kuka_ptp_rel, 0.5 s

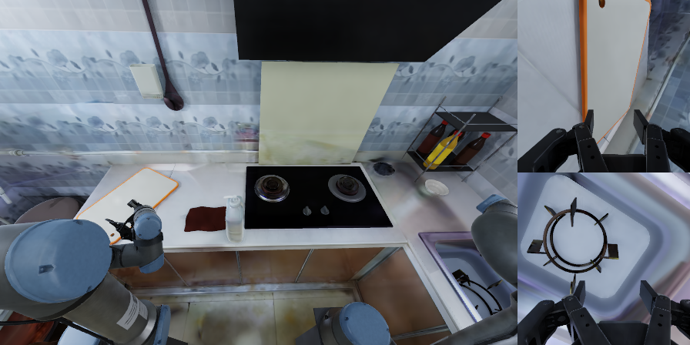R joints -152 -121 -84 -66 90 -184, 193 -1046 255, 0 0 -100, 86 51 0, 71. L joints -85 -96 -150 25 118 -129, 447 419 304, 62 53 -58, 25 57 79, 52. Camera -71 -68 1054, 70 -4 -71, -4 -100 2

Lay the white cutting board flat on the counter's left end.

END
